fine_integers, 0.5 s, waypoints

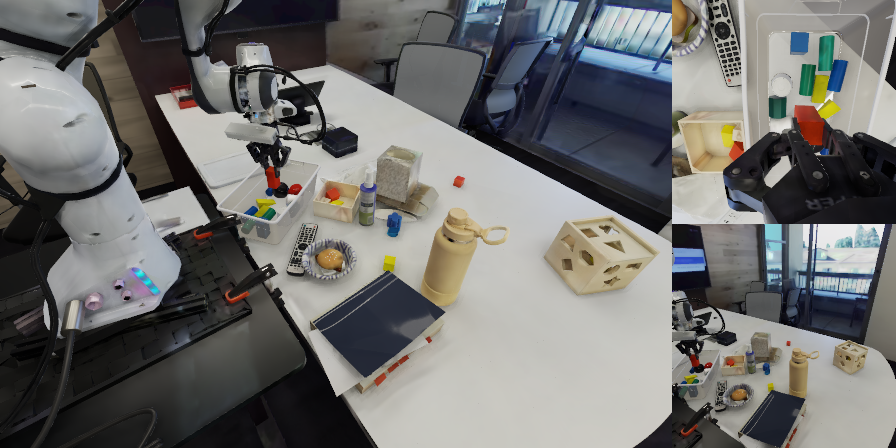R 395 250 163, -1 -3 -100, -58 81 -2, 29. Camera 81 -543 684, 43 62 -66, 82 -57 0
39460,24950,16339,9584,-29687,426,2938

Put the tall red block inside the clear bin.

40765,26403,8934,9564,-29822,5,4
